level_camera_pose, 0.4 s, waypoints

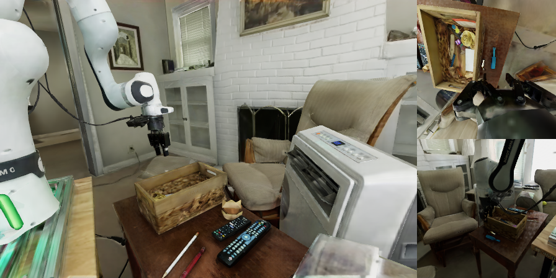R -226 275 858, 10 99 -7, -71 12 70, 56. Camera 452, -2 25 97, 100 7 0
R443569464510599493429512570056

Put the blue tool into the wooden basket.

R444594466510599489432515572055
